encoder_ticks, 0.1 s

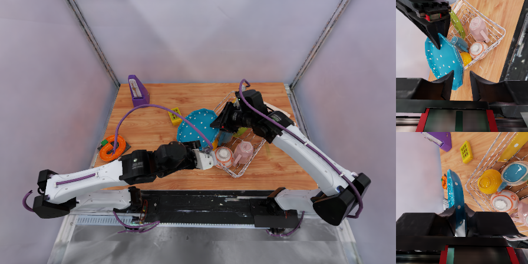R joints 36 76 76 -39 -11 54, 266 -39 268, 51 60 -61, 1 -72 -70, 18. L joints -73 59 58 -30 -19 28, 160 28 256, 54 -69 -49, -81 -25 -53, 43. Camera -113 11 855, 51 3 -86, 2 -100 -2
2459,2911,2909,1608,1920,2659,18,1217,2721,2713,1706,1837,2366,43

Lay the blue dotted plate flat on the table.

2459,2911,2909,1608,1920,2659,0,1222,2720,2695,1720,1842,2367,42
